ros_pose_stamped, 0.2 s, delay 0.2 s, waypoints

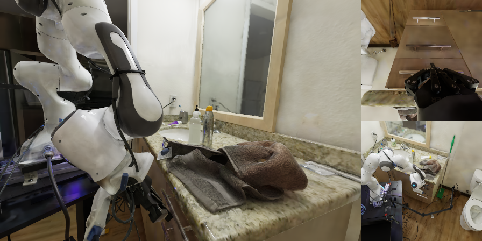R 580 62 -99, 34 54 -77, -85 52 -1, 0. Camera 810 -222 217, -57 81 -14, 81 58 4
pose: {position: {x: 0.5804, y: 0.0618, z: -0.0987}, orientation: {x: -0.461, y: 0.820, z: 0.162, w: 0.297}}
gripper: {position: 0.0001}

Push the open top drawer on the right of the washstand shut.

pose: {position: {x: 0.5873, y: 0.0668, z: -0.0988}, orientation: {x: -0.459, y: 0.819, z: 0.168, w: 0.299}}
gripper: {position: 0.0000}
